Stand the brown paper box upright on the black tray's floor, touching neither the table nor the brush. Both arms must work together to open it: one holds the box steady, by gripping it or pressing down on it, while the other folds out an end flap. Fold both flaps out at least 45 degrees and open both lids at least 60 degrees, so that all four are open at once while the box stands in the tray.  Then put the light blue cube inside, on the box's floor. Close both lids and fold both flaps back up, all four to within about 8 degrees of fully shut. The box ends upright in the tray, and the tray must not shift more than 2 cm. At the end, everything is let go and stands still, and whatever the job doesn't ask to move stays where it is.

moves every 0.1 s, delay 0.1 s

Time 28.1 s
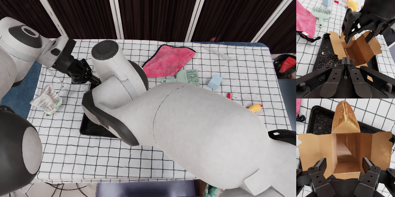C567 R475679325500600500525501403071e537559241 L449669339572566478495473404001e434566254

R511486493499492500500 L496502503
R511489492499492500500 L496502503
R511490492498492500500 L497502503
R512490492498493500500 L499502502
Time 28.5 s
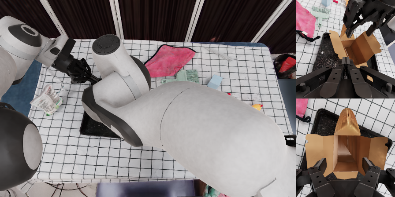C567 R476675326500600501531501405071e539558239 L448669340572565476494472404001e433567256

R512489492498493500500
R511490492499494500500
R509492492499495500500
R508494492499496500500
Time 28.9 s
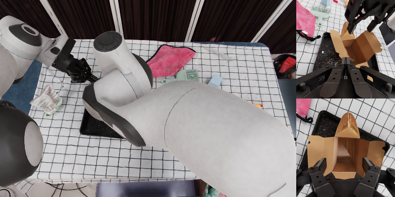C567 R478674326500600500534500406071e539557238 L448670340572565476494471404001e433568257

R507496491499496500500
R507498491499497500500
R507498491499497500500
R507498492499497500500
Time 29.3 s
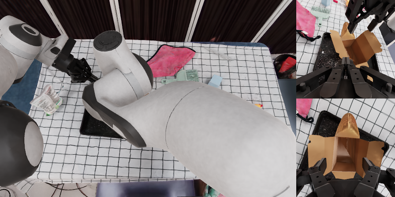C567 R478673326500600501536501407071e540557238 L448670340572565476494471404001e433568257

R507497493
R505497495
R502498497
hold
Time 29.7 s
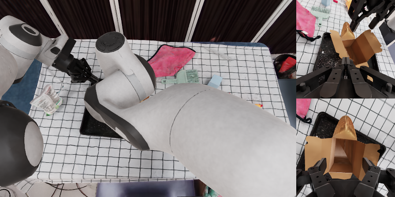C567 R480672324500600500538500407071e541556237 L448670340572565476494471404001e433568257

R498501499
R498502500
R498501501
R499501501
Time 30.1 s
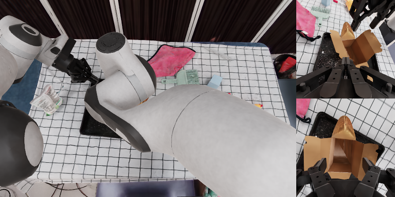C567 R480672323500600500538500408071e541556236 L448670340572565476494471404001e433568257

R499501502
R499501502
R499501502
R499501502
R499501502
R499501502
R499501502
R499501502
R499501502
R499501502
R499501502
R499501502
hold
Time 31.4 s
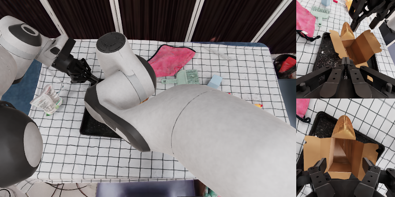C567 R480672323500600500538500408071e541556236 L448670340572565476494471404001e433568256

hold
hold
hold
hold
